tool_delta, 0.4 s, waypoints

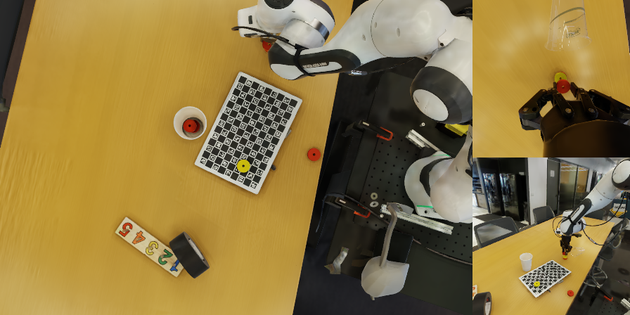R 92 1413 425, 1 100 0, 77 -1 -64, 36. Camera 1473, 0 100 7, 100 0 0

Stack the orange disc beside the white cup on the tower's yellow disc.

R508499516501500500489
